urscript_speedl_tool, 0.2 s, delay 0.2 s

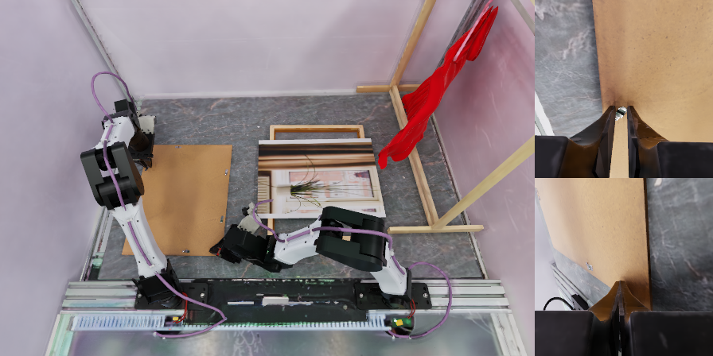R -186 937 298, -68 58 45, 59 80 -13, 0. L -442 933 603, -6 97 24, 100 7 -2, 13. Camera 952, -3 87 50, 100 3 0

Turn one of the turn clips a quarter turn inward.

speedl(in_tool([0.000, 0.000, 0.000, 0.00, 0.00, 0.00]), a=5) # right
rq_move(255) # right
speedl(in_tool([-0.003, 0.013, -0.005, -0.14, 0.04, 0.73]), a=5) # left
rq_move(247) # left
